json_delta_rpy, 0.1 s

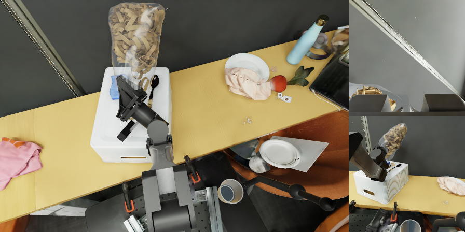R 531 97 354, 62 67 41, -73 29 62, 10. Camera 150 0 827, 45 -7 -89, -15 -99 0

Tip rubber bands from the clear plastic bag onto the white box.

{"arm": {"grip": 0.00}}
